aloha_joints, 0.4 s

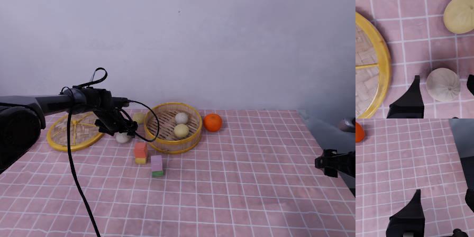R joints -10 56 -35 -1 40 0, 242 -349 163, 55 -12 -82, -20 -98 1, 70. L joints -7 121 -85 -3 39 2, 473 224 29, 31 -5 -95, -16 -99 0, 76. Camera 13 26 522, 74 -1 -67, -1 -100 0
[-0.130, 2.113, -1.481, -0.048, 0.672, 0.037, 0.76, -0.179, 0.975, -0.614, -0.016, 0.699, 0.008, 0.70]

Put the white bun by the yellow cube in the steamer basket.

[-0.134, 2.118, -1.465, -0.046, 0.663, 0.038, 0.76, -0.179, 0.975, -0.614, -0.016, 0.699, 0.008, 0.70]
